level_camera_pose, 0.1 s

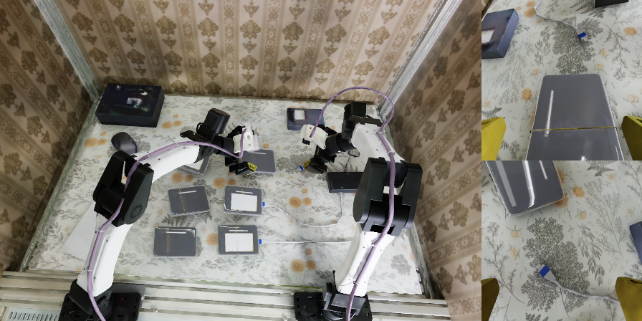R 233 783 525, -51 81 29, 28 -17 95, 93. L 46 798 529, 78 59 19, 8 20 -98, 91. Camera 884, 1 85 53, 100 -1 0
R558696381449581529528483595093 L512699382578559519508520402091

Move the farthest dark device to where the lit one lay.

R558696381449581529527483595093 L516696383582554518508521403093
